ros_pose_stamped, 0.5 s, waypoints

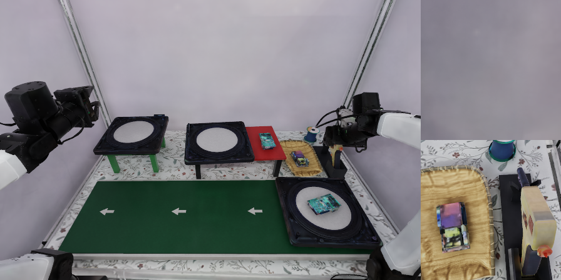R 431 -437 181, 65 -4 -76, -7 -100 -1, 69. L 359 354 405, 100 -7 -1, 1 0 100, 41. Camera -200 -4 667, 80 3 -60, 2 -100 -2
right_pose: {position: {x: 0.4311, y: -0.4370, z: 0.1807}, orientation: {x: 0.936, y: -0.036, z: 0.349, w: 0.008}}
right_gripper: {position: 0.0688}
left_pose: {position: {x: 0.3585, y: 0.3536, z: 0.4048}, orientation: {x: 0.521, y: 0.485, z: 0.479, w: 0.513}}
left_gripper: {position: 0.0414}

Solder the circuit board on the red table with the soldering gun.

right_pose: {position: {x: 0.4374, y: -0.4871, z: 0.1668}, orientation: {x: 0.926, y: -0.017, z: 0.377, w: 0.006}}
right_gripper: {position: 0.0681}
left_gripper: {position: 0.0410}
